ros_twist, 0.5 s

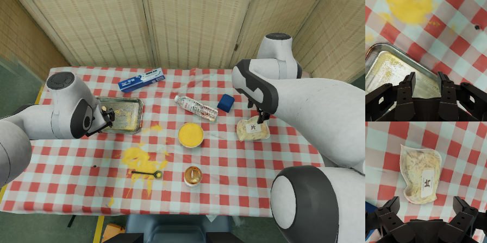R 575 -350 120, -33 -7 -94, -92 -20 34, 85. L 531 271 102, -4 2 -100, -54 84 4, 36. Camera 252 -52 865, 37 0 -93, -1 -100 0

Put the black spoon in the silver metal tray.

right_twist: {linear: {x: -0.003, y: -0.011, z: -0.043}, angular: {x: -0.01, y: 0.00, z: -0.07}}
right_gripper: {position: 0.085}
left_twist: {linear: {x: -0.088, y: -0.090, z: 0.009}, angular: {x: -0.02, y: -0.01, z: 0.45}}
left_gripper: {position: 0.036}
